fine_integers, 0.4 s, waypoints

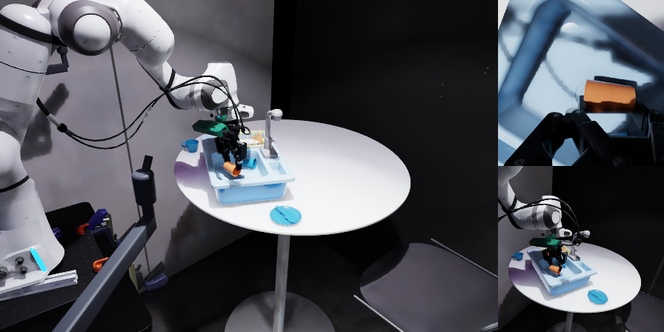R 631 10 83, 4 -13 -99, -14 98 -13, 55. Camera 39 -903 673, 51 71 -48, 81 -58 0
63136,997,8339,-2180,31011,-2046,5540

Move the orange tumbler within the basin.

63211,1443,6476,-1212,31351,-1638,1519
